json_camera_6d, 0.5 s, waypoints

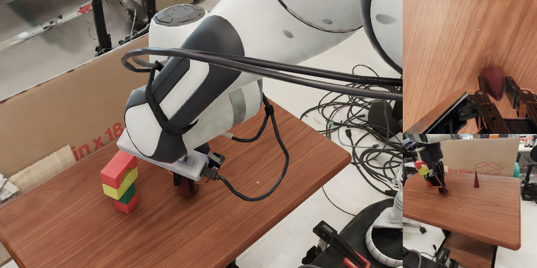R -26 85 891, 0 70 71, -90 -31 31, 30. Camera 730, 0 -70 -72
{"arm": {"position": [-0.026, 0.085, 0.891], "rotation": [-0.442, 0.639, -0.630, -0.897, -0.311, 0.314], "gripper": 0.030}}

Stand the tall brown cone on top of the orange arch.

{"arm": {"position": [-0.030, 0.088, 0.900], "rotation": [-0.454, 0.639, -0.620, -0.891, -0.327, 0.315], "gripper": 0.048}}
